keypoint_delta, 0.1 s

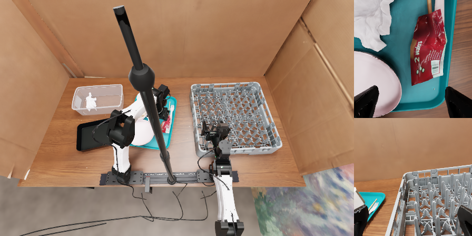R 209 811 411, -10 3 99, 98 15 10, 92. L -94 893 484, 3 100 0, 97 -3 -22, 73. Camera 1018, 1 88 48, 100 -1 0

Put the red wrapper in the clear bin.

R500500500 L524528494497500502505501494
